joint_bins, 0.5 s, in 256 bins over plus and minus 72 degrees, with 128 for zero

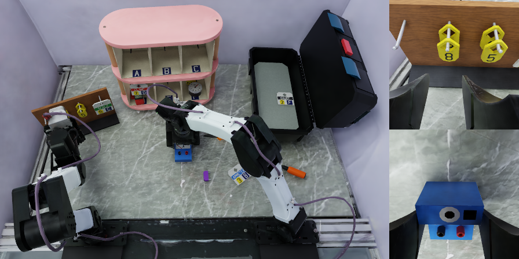R joints 48 128 100 -50 14 44, 320 29 27, 33 1 -94, 4 -100 1, 62. L joints 17 72 16 42 -7 -1, 337 429 120, 89 40 -22, 41 -91 -1, 39. Camera -185 13 961, 52 -3 -85, -2 -100 2

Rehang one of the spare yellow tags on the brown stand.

128 128 128 128 128 128 63 129 138 134 131 128 127 118
